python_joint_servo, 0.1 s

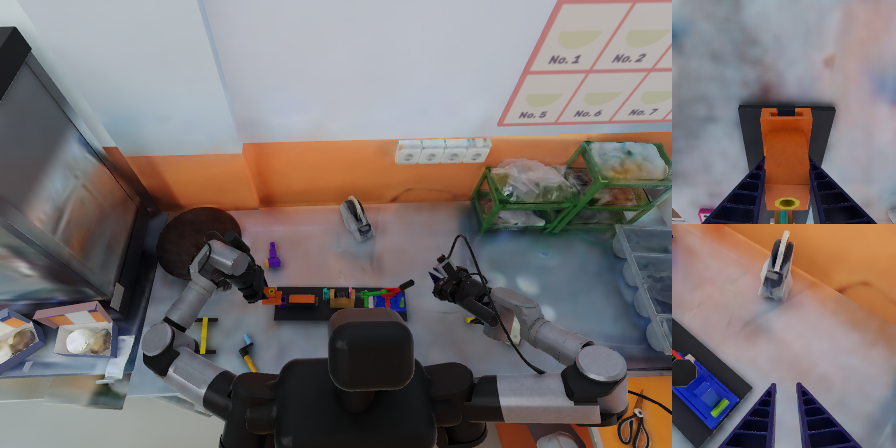R joints -58 -120 75 -136 -32 6 -39, 394 -290 216, 72 38 -58, 57 -80 19, 19. L joints -48 67 -31 -94 89 89 -31, 387 253 106, -1 -23 -97, 100 -3 -1, 32. Camera -100 49 1320, 53 -3 -85, -5 -100 1
right.servo_j([-1.011, -2.100, 1.307, -2.367, -0.560, 0.097, -0.673])
right.gripper.move(0.019)
left.servo_j([-0.841, 1.172, -0.543, -1.639, 1.555, 1.553, -0.537])
left.gripper.move(0.032)

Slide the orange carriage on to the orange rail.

left.servo_j([-0.866, 1.146, -0.559, -1.662, 1.539, 1.559, -0.574])
left.gripper.move(0.000)
